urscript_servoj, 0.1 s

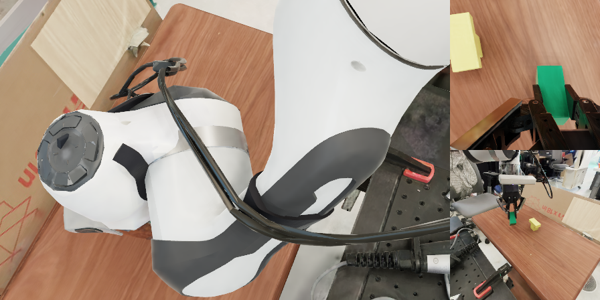R joints 4 35 11 -115 -27 134 -37, 523 99 59, -17 -26 -95, -94 32 8, 30. Camera 356 350 863, 20 -41 -89, -90 -44 0
servoj([0.0636, 0.6099, 0.1909, -2.0066, -0.4718, 2.3407, -0.6417])
rq_move(169)

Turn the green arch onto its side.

servoj([-0.1518, 0.4931, 0.3049, -2.2047, -0.3285, 2.5638, -0.9210])
rq_move(254)
